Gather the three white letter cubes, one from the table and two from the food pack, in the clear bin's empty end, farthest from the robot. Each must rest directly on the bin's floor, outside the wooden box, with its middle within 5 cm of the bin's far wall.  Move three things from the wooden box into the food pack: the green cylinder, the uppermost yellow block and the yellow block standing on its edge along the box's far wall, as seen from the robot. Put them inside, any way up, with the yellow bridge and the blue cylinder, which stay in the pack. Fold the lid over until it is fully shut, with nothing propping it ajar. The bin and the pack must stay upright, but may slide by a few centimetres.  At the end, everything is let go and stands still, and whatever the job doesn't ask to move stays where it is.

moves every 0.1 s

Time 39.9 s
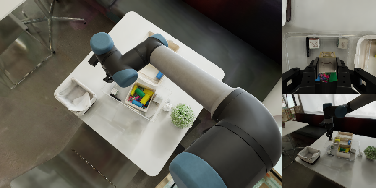C575 R470696325503600497552501585028

hold
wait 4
R501510501499500500490
R502521501498500500490
R502541502496500500490
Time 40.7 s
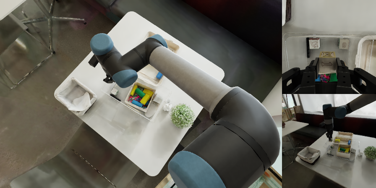C575 R470699324503600497552501585028

R502558502495499500490
R501568502496500500490
R499574501497500500490
R499566501
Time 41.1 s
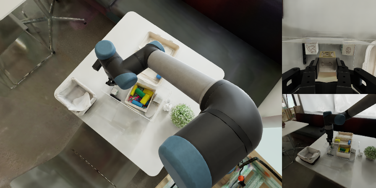C575 R470714325503600493552504585028

R498557501
R499544501
R499533501
R499522500
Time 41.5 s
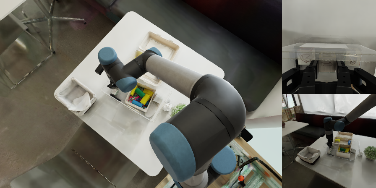C575 R469725325503600493552505585028

R500513500
R500507500
R500504500
hold
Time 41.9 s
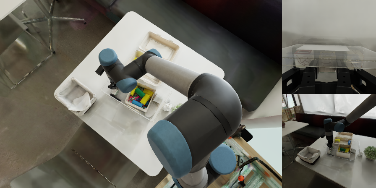C575 R469728325503600493552505585028

hold
hold
hold
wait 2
R500499500500500500514
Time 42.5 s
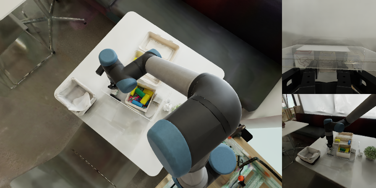C575 R469728325503600493552505585028

R500499500500500500510
R500498500500500500510
R500498500500500500510
R501491500502501500510
